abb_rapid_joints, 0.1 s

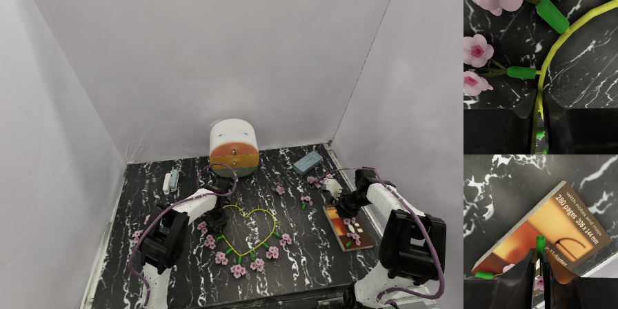R joints -20 96 65 -46 -20 -68, 323 -393 78, 32 24 -92, 77 -63 10, 9. L joints -30 121 86 -50 -7 -54, 331 99 15, 13 5 -99, 40 -92 0, 5. Camera -93 58 892, 69 -4 -72, -8 -100 -3
T_ROB_R: MoveAbsJ [-20.3,96.0,65.3,-45.9,-20.0,-68.4], vmax, fine, tool0;
T_ROB_R: g_MoveTo 8.9;
T_ROB_L: MoveAbsJ [-29.9,120.6,85.5,-50.4,-6.8,-54.1], vmax, fine, tool0;
T_ROB_L: g_MoveTo 4.6;

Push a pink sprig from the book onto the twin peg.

T_ROB_R: MoveAbsJ [-16.6,90.9,65.8,-48.7,-17.8,-67.3], vmax, fine, tool0;
T_ROB_R: g_MoveTo 0.0;
T_ROB_L: g_MoveTo 0.0;
